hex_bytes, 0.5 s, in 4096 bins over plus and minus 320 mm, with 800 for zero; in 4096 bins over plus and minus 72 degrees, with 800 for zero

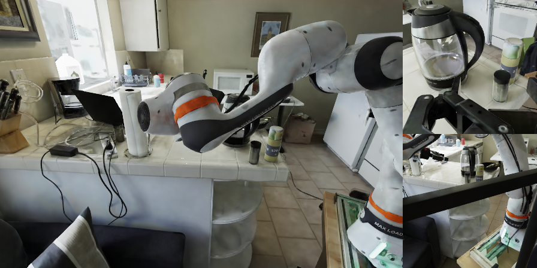R 98 260 646, 67 33 67, 69 5 -72, 87. Camera 1045, 1 42 91, 100 -1 0

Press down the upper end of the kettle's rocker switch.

8048028028007FE801000
